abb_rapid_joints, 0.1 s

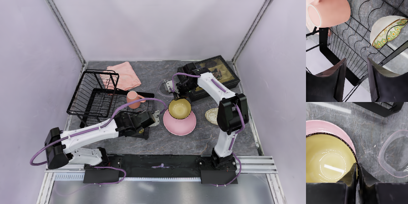R joints 20 107 88 -60 -38 -83, 339 -96 133, -8 64 -77, 96 25 11, 4. L joints -64 71 56 -54 -35 17, 194 141 169, 63 -2 -77, -75 -26 -61, 35. Camera -161 11 969, 50 2 -87, 1 -100 -2
T_ROB_R: MoveAbsJ [19.6,107.3,88.5,-60.2,-38.1,-82.6], vmax, fine, tool0;
T_ROB_R: g_MoveTo 4.1;
T_ROB_L: MoveAbsJ [-64.3,71.5,56.4,-54.3,-34.5,17.5], vmax, fine, tool0;
T_ROB_L: g_MoveTo 34.7;

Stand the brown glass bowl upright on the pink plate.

T_ROB_R: MoveAbsJ [18.4,110.8,89.2,-67.6,-45.6,-85.0], vmax, fine, tool0;
T_ROB_R: g_MoveTo 0.0;
T_ROB_L: MoveAbsJ [-68.7,75.0,54.6,-55.8,-42.8,4.0], vmax, fine, tool0;
T_ROB_L: g_MoveTo 35.2;
